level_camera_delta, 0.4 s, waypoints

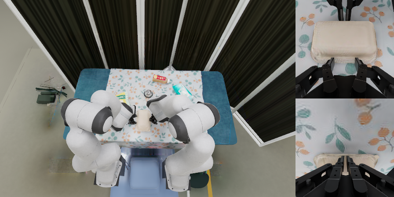R 53 1202 449, -46 89 1, -2 0 -100, 8. L -78 1202 449, 45 89 -1, -1 -1 -100, 50. Camera 1237, 2 88 47, 100 -2 0

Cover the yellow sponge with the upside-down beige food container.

R489505506499499503501 L510503507500500496501
